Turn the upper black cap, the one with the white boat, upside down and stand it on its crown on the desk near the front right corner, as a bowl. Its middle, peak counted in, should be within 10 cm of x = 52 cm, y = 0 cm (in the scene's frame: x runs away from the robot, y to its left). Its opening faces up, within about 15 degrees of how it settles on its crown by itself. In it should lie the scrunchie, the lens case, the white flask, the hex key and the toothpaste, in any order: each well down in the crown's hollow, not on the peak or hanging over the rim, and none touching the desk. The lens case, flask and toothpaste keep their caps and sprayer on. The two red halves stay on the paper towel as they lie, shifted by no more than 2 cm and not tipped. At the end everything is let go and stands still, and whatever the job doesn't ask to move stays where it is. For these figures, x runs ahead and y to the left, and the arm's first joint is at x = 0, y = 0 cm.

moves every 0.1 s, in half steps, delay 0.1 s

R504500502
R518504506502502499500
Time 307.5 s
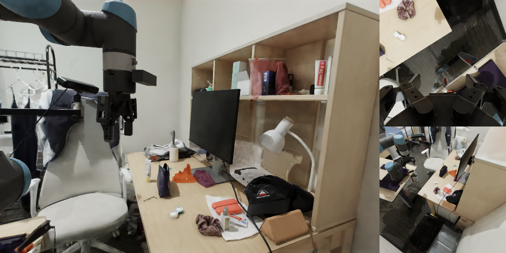C508 R456527365498600498486498401085

R541508513503502495500
R569514524508504491500
R599520533510506487500
R628526542513508484500
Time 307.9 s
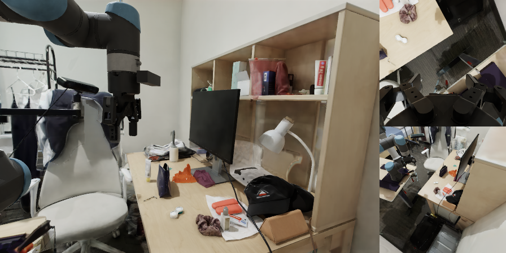C508 R460527366500600499485499401085

R653534551518510480500
R675544558521510478500
R694554563524512475500
R708564567524512473500
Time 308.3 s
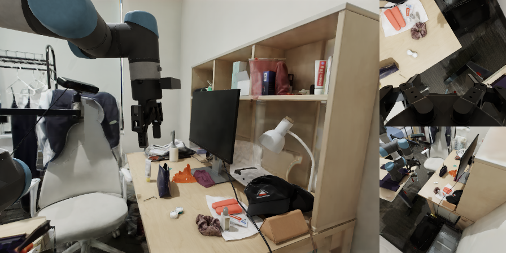C508 R477531372508599506481507402085

R717574573526512471500
R721584574527512470500
R721592574529510469500
R717602575531510469500
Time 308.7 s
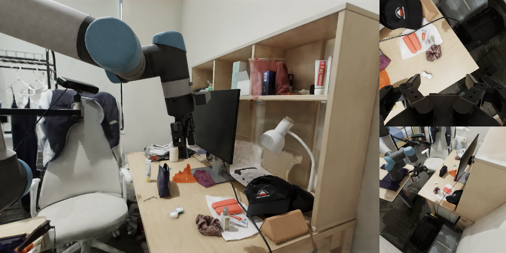C508 R503539380521597516478520404085

R707610573533508468500
R696618572533508468500
R682624568533506468500
R664628565531506469500
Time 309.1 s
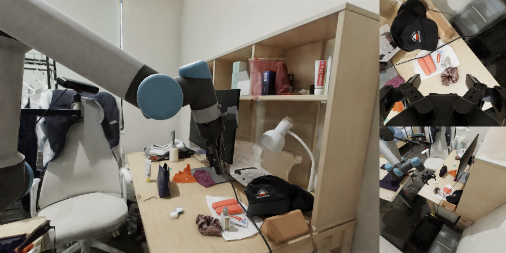C508 R529551390534590527479535409085

R645630560530504470500
R625630555530504473500
R605626549528502474500
R587622543527502476500
